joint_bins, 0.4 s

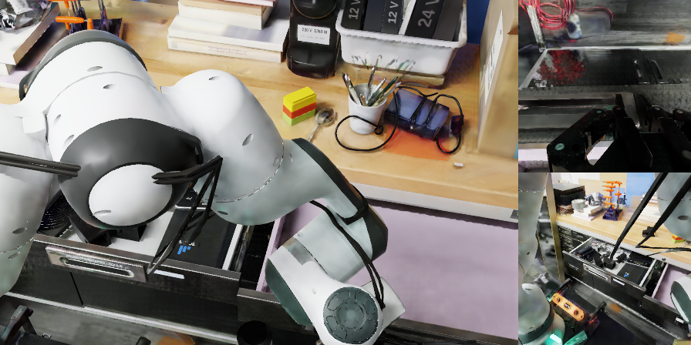R joints -49 29 -3 -128 78 156 -128, 350 -413 232, 44 4 -90, -6 100 1, 19. Camera -219 -437 1197, 67 21 -71, 30 -96 0

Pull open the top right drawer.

129 128 127 128 127 127 129 133
